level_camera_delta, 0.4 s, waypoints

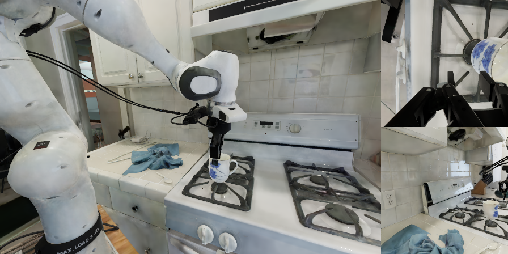R 82 240 515, -5 98 17, 35 -14 92, 34. Camera 396, -1 22 97, 100 4 0

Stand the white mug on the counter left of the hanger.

R518500541489485491499
